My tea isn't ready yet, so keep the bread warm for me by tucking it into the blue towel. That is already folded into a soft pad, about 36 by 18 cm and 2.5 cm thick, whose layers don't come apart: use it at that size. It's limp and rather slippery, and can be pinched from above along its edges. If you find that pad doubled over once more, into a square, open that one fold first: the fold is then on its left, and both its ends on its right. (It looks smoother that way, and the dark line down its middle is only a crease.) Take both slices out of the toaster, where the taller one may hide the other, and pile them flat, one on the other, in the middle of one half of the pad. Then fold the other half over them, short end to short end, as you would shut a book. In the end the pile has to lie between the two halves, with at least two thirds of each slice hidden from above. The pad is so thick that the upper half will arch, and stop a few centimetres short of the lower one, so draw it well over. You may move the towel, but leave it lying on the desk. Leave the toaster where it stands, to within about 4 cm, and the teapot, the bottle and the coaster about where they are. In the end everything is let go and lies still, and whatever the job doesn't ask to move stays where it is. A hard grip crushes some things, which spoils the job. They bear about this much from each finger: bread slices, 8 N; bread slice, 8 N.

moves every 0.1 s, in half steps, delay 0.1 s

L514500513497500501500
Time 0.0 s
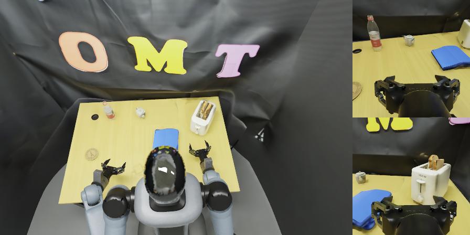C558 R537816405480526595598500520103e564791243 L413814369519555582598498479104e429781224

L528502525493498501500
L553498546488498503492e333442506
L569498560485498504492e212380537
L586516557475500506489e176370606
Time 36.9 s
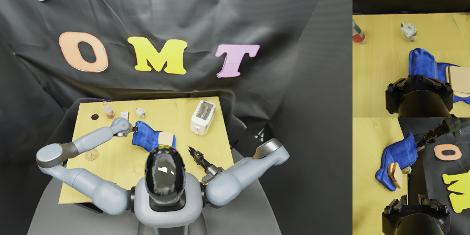C558 R521813389436516575502403522029e620727343 L439811419506592540600495496009e366715333

L602452500
L608470497503502504492e552498572
L608480497e558512577
L613502492499504502492
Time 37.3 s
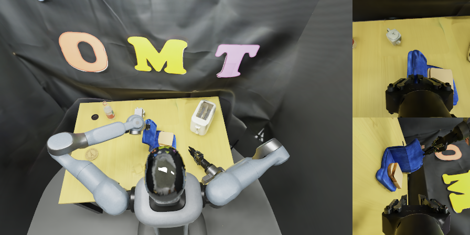C558 R521813389436516575502403522029e620727343 L459804418504591541600498496009e376712347

L609512495
L603528498501500503492
L597540498503500504492e581548568
L588554496e576562559
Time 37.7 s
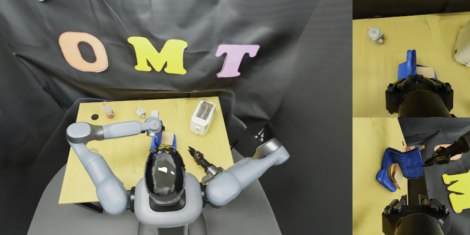C558 R521813389436516575502403522029e620727343 L480810418501591542600501495009e391716361

L582564495499500502492
L565566498
L552568498
L536556499
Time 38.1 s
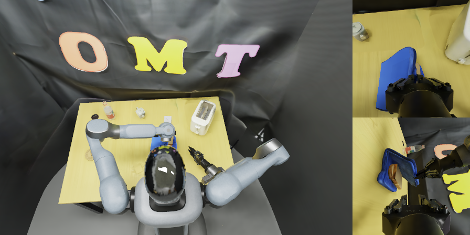C558 R521813389436516575502403522029e620727343 L494822417501591542600501495009e405725370

L528548498
L519536498
L514530494
L509520495
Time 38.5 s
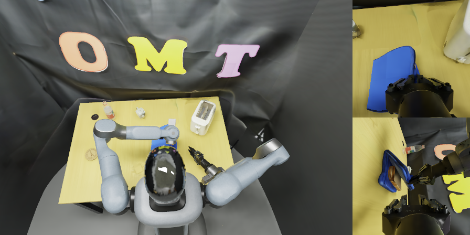C558 R521813389436516575502403522029e620727343 L498828417500590543600502495008e410729372

L505514494
L503510495
L503510493
L503510493
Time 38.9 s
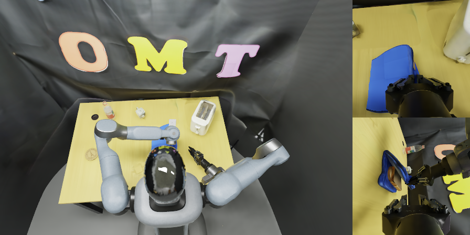C558 R521813389436516575502403522029e620727343 L498828417500590543600502496008e410730372

L503510495
L503510495
L503510493
L501508494
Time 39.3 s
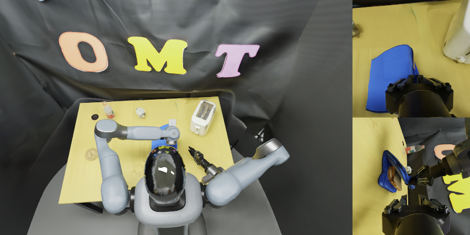C558 R521813389436516575502403522029e620727343 L498829417501590543600502496009e410730372

L501508494
L501508494
L503508495
L503508495
L501508494
L501508494
L501508494
L501508494
L501508494
L501506494497500501514
L501506494
L500506496497500501518
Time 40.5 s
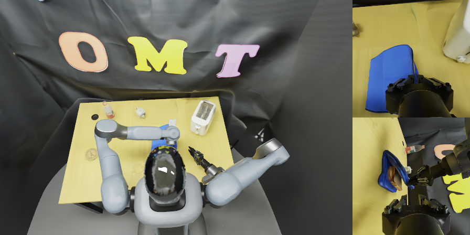C558 R521813389436516575502403522029e620727343 L498830416500591541600502496018e410730372

L504496502500502500510
L503468493501502498508
L502440486
L489426477
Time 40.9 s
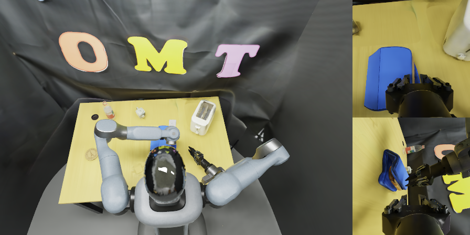C558 R521813389436516575502403522029e620727343 L498825415501591541600502495029e408728371

L477430469
L452444457
L436452449
L422460440
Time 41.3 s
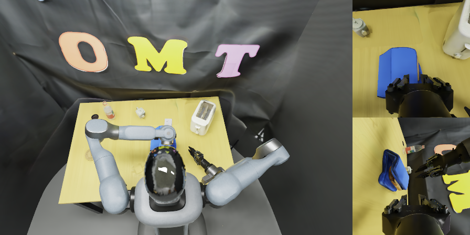C558 R521813389436516575502403522029e620727343 L488814407501591541600501496030e398722366

L423460439
L421460438
L420460439
L432466447
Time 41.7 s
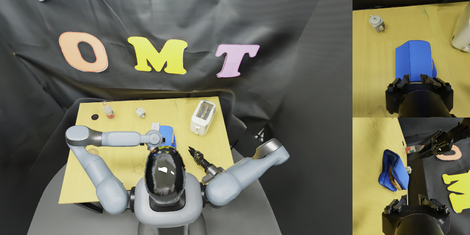C558 R521813389436516575502403522029e620727343 L472807396501591541600501496030e382718354

L444472455
L460480468
L469484476
L486492487e490482484
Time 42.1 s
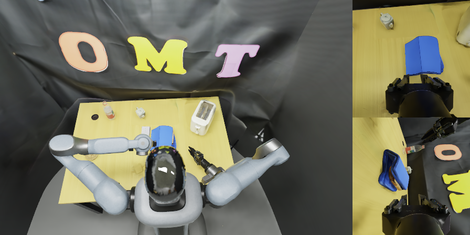C558 R521813389436516575502403522029e620727343 L463803389501591541600501495030e372716344

L495496496e501482498
hold
hold
hold
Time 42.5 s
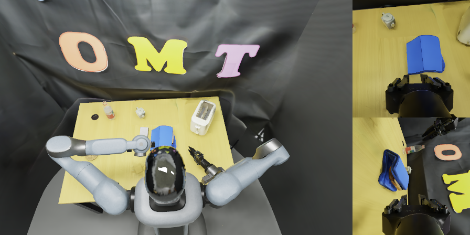C558 R521813389436516575502403522029e620727343 L462803388501591541600501495030e371714342

hold
hold
hold
hold
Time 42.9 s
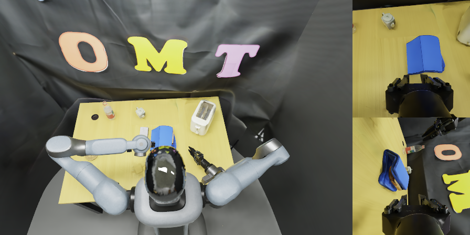C558 R521813389436516575502403522029e620727343 L462802388501591541600501495030e371714342

hold
hold
hold
hold
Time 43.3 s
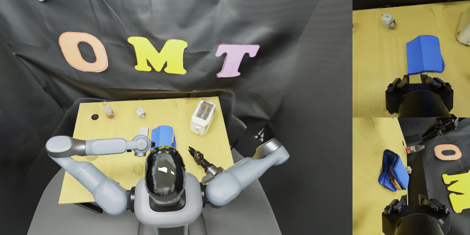C558 R521813389436516575502403522029e620727343 L462802388501591541600501495030e371714342

hold
hold
hold
hold
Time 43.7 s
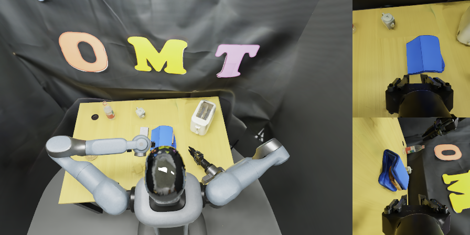C558 R521813389436516575502403522029e620727343 L462802388501591541600501495030e371714342

done
